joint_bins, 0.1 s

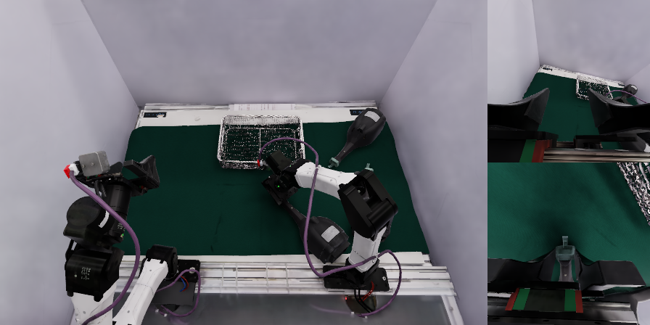R joints 40 106 66 -34 -1 0, 269 -73 19, 20 20 -96, 65 -76 -2, 40. L joints -6 27 70 -42 -12 -13, 165 314 423, 100 9 3, 8 -97 24, 86. Camera -172 13 964, 54 6 -84, 5 -100 -4

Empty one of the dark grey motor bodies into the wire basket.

136 127 127 129 126 123 0 128 128 128 128 128 128 255
